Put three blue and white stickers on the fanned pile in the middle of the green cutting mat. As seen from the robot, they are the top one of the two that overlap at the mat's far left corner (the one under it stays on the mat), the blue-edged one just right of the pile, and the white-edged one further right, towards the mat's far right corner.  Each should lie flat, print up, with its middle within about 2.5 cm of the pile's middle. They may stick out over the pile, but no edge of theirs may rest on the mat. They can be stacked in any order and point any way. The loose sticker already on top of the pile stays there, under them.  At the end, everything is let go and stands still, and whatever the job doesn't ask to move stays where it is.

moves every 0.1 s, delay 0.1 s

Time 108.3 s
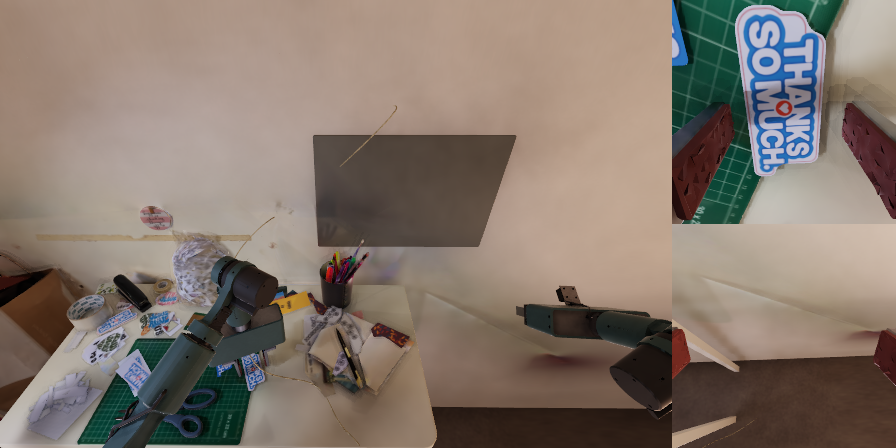C536 R606633357503570572600501496086e633630256 L456666343500600500592500540049e433621279 E500536

L499503499
L498505499
L499506499
L500507500
L500505500
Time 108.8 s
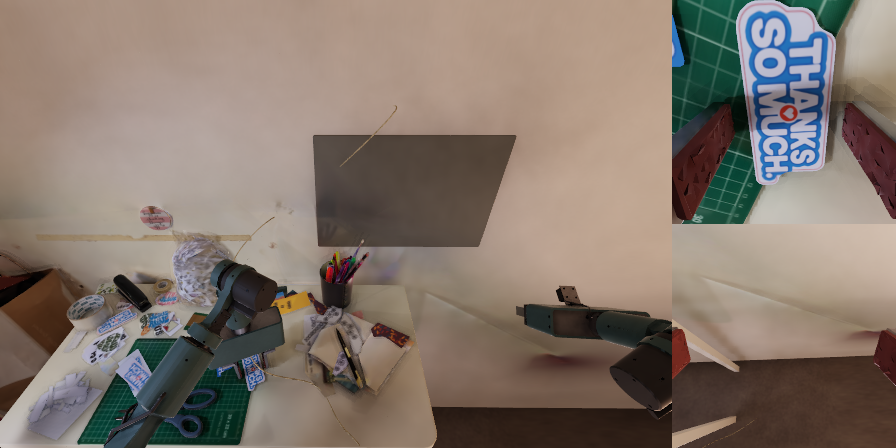C536 R606633357503570572600501496086e633630256 L455668343500600500592500540049e433622278 E500536

L500503500
L500502500500499500481
L500501500500499500481
L500502499500500500492
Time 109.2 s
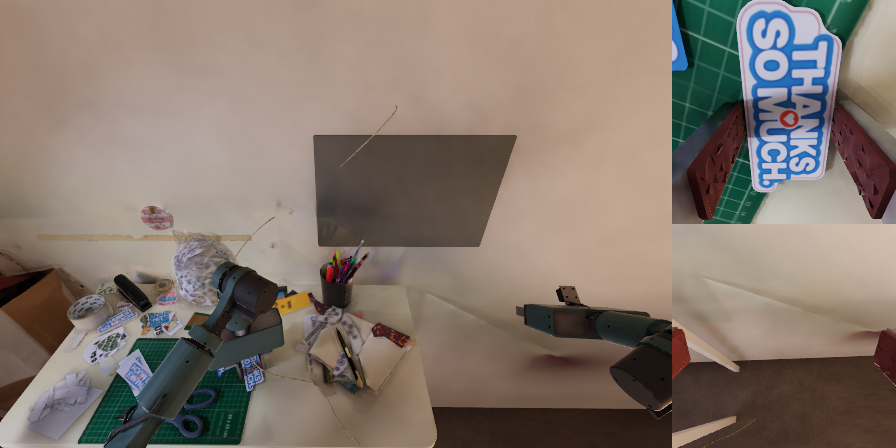C536 R606633357503570572600501496086e633630256 L454668343499600500591501541038e433622278 E500536

L499499499500500500495
L500500499500500500494
L500500500500500500494
L500497500500500500505
